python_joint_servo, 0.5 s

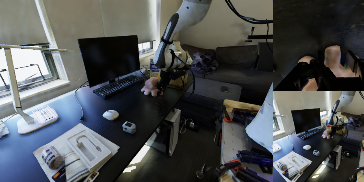R joints -17 31 -4 -130 27 170 -33, 511 -238 30, 16 -4 -99, 21 98 0, 47. Camera 212 533 435, 50 -74 -44, -84 -54 -5
arm.servo_j([-0.303, 0.549, -0.076, -2.261, 0.468, 2.975, -0.584])
arm.gripper.move(0.047)

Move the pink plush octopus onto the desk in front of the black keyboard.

arm.servo_j([-0.319, 0.586, -0.058, -2.239, 0.476, 2.995, -0.595])
arm.gripper.move(0.048)
